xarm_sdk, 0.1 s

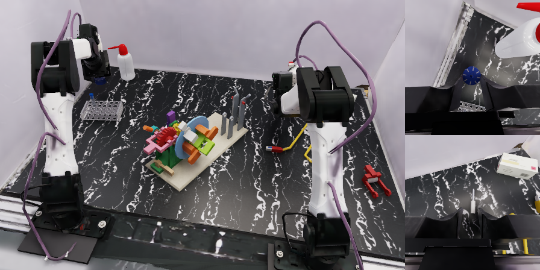R 580 -251 34, 88 -29 -38, -31 -95 0, 42. L 570 474 64, 64 29 -71, 41 -91 -1, 43. Camera -351 -97 716, 71 13 -69, 18 -98 0
right.set_servo_cartesian([579.6, -250.8, 34.2, -180.0, -67.6, -18.1])
right.set_gripper_position(393)
left.set_servo_cartesian([570.1, 474.2, 63.6, -179.5, -44.5, 24.0])
left.set_gripper_position(411)

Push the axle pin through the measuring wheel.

right.set_servo_cartesian([583.7, -257.2, 17.8, -181.2, -66.7, -17.7])
right.set_gripper_position(400)
left.set_gripper_position(0)
